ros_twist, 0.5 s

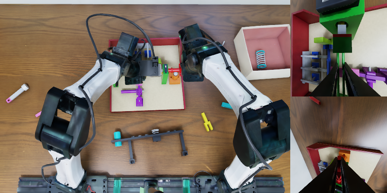R 396 -132 110, 29 -1 -96, -96 -4 -29, 8. L 401 26 68, 25 -45 -86, -97 -4 -26, 16. Camera 24 27 900, 32 0 -95, 0 -100 0

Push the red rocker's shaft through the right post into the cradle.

right_twist: {linear: {x: 0.000, y: 0.002, z: 0.000}, angular: {x: 0.01, y: 0.00, z: 0.00}}
right_gripper: {position: 0.003}
left_twist: {linear: {x: 0.000, y: 0.000, z: 0.001}, angular: {x: 0.00, y: 0.00, z: 0.00}}
left_gripper: {position: 0.000}
